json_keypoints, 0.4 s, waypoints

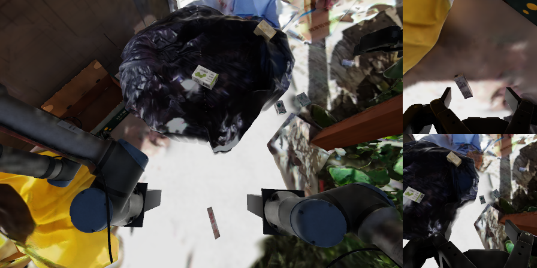R 375 -364 845, 45 -1 -89, -1 -100 0, 88. L 267 535 178, 1 -21 -98, 99 -13 4, 88. Camera 76 -2 1183, 28 3 -96, 5 -100 -2
{"right": {"points": [321.0, -362.9, 952.4, 376.0, -309.8, 845.4, 374.8, -417.4, 845.5]}, "left": {"points": [265.7, 560.5, 295.4, 320.1, 528.2, 180.1, 213.5, 542.7, 176.0]}}

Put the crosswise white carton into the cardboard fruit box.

{"left": {"points": [205.7, 478.7, 180.1, 267.4, 456.4, 66.2, 163.0, 430.4, 65.5]}}
